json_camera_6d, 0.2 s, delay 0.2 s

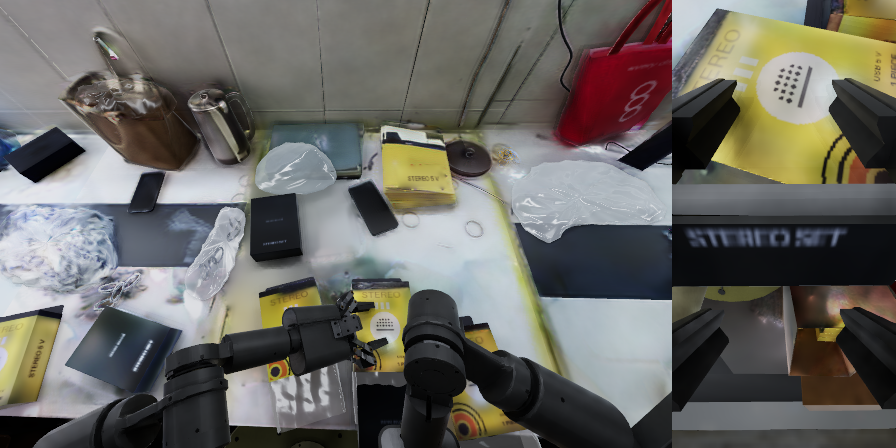R 108 451 405, 3 90 43, 100 -3 -2, 69. L 80 205 533, 73 13 67, 29 83 -47, 59. Camera 635, -3 -49 -87
{"right": {"position": [0.108, 0.451, 0.405], "rotation": [0.006, -0.434, 0.901, 0.999, -0.027, -0.019], "gripper": 0.069}, "left": {"position": [0.080, 0.205, 0.533], "rotation": [0.622, -0.538, -0.569, 0.286, 0.833, -0.474], "gripper": 0.059}}

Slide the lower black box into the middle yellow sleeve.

{"right": {"position": [0.105, 0.448, 0.416], "rotation": [0.006, -0.433, 0.901, 0.999, -0.027, -0.020], "gripper": 0.070}, "left": {"position": [0.080, 0.205, 0.533], "rotation": [0.621, -0.538, -0.570, 0.286, 0.833, -0.474], "gripper": 0.060}}
